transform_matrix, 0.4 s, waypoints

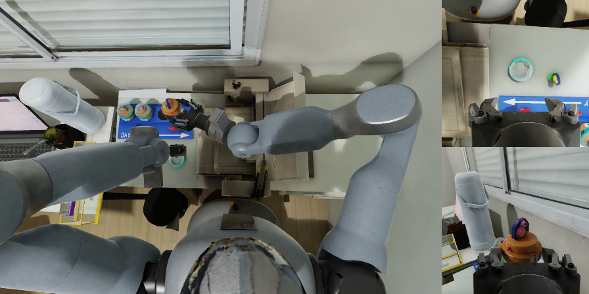R 462 220 206, 46 83 -31, 86 -51 -9, 64. L 324 224 166, 24 5 -97, -4 100 4, 80. Camera 145 9 1002, 22 5 -97, 1 -100 -5
right matrix: 0.238 0.856 0.459 0.462 0.226 -0.508 0.831 0.220 0.945 -0.094 -0.314 0.206; gripper: 0.064
left matrix: -0.971 -0.038 0.237 0.324 -0.027 0.998 0.050 0.224 -0.238 0.042 -0.970 0.166; gripper: 0.080

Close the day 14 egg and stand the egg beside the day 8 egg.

right matrix: 0.238 0.856 0.458 0.462 0.227 -0.508 0.831 0.220 0.945 -0.094 -0.315 0.206; gripper: 0.023
left matrix: -0.824 -0.503 0.261 0.302 -0.470 0.864 0.183 0.217 -0.317 0.028 -0.948 0.115
